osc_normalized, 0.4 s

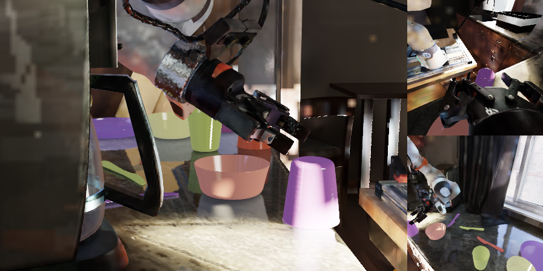R 331 205 106, -80 36 -47, 41 91 0, 89. Camera 479 1007 271, -2 -98 -19, -100 2 0

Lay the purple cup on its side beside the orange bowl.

[0.005, -0.002, -0.003, -0.004, 0.000, -0.003, -0.99]
